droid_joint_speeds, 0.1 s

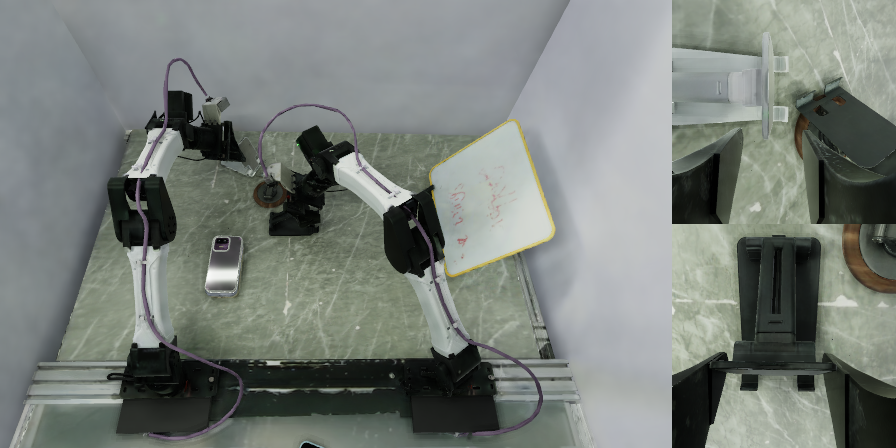R joints 34 137 121 -55 -29 -53, 406 33 68, -2 56 -83, 100 3 0, 70. L joints 0 143 126 -39 38 6, 575 218 83, 47 -61 -64, -42 -79 45, 44. Camera -172 -12 954, 52 -4 -85, -1 -100 4

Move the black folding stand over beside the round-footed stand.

[0.00, -0.01, 0.15, -0.15, 0.00, 0.00, 0.35, 0.00, -0.02, -0.02, 0.01, 0.00, 0.01, 0.50]
